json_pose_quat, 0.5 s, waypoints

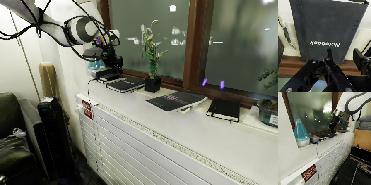R 712 149 92, 46 2 -89, -7 100 -2, 42. Camera 191 -484 264, 69 63 -35, 67 -74 -2
{"arm": {"position": [0.712, 0.149, 0.092], "rotation": [0.236, -0.038, 0.971, -0.001], "gripper": 0.042}}

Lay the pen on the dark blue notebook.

{"arm": {"position": [0.673, 0.015, 0.066], "rotation": [0.232, -0.051, 0.971, 0.013], "gripper": 0.024}}
